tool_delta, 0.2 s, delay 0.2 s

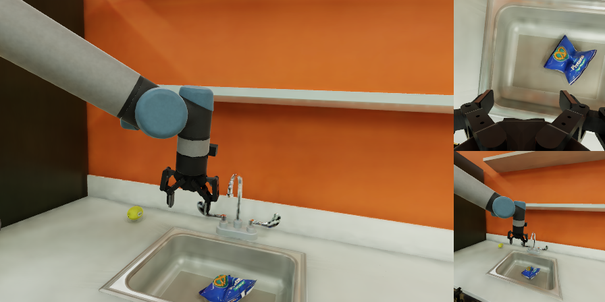R -85 251 621, -6 98 19, 98 9 -16, 85. Camera 552, 1 16 99, 100 -6 0

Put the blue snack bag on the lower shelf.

R521607566509507450500
